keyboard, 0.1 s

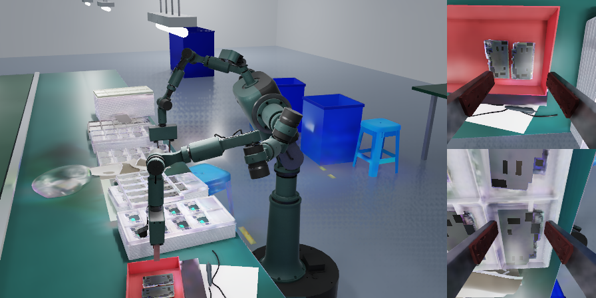R -334 838 2270, 0 100 1, 95 0 30, 55. L -208 753 1144, -4 100 -2, -19 1 98, 61. Base. Head 11 62. Camera 871, 0 34 94, 100 0 0

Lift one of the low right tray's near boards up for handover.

R> f1 x1
